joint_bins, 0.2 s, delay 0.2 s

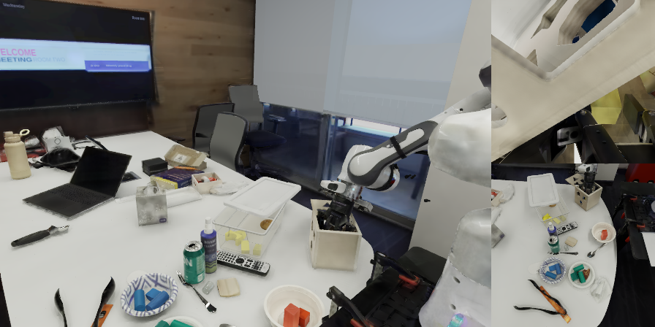R joints -92 66 48 -121 -52 140 -97, 421 -204 71, 2 41 -91, -100 4 0, 39. Camera -38 571 649, 71 -62 -33, -65 -76 2

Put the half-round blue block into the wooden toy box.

128 128 128 128 128 128 128 112
